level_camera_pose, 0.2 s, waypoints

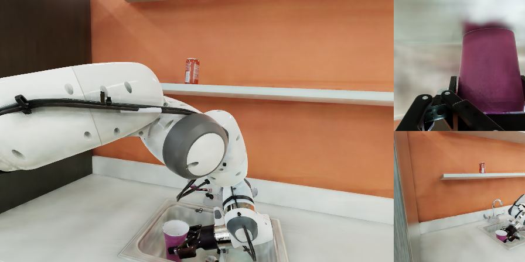R -57 508 654, -91 37 19, -21 -2 -98, 74. Camera 450, 1 15 99, 100 -6 0
R486627414409537519479498402074

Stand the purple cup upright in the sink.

R487629415409537521477500403075
